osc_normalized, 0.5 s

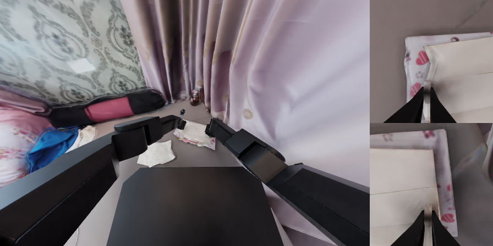R 547 -162 52, -2 0 -100, -38 -92 1, 9. L 631 60 62, 32 -17 -93, -40 -92 3, 9. Base. Camera 221 24 757, 53 1 -85, -1 -100 -1

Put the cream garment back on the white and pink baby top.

[0.011, -0.010, -0.005, -0.002, 0.005, -0.010, 0.51, -0.002, 0.007, -0.006, 0.009, 0.006, 0.003, 0.52, 0.000, 0.000, 0.000]
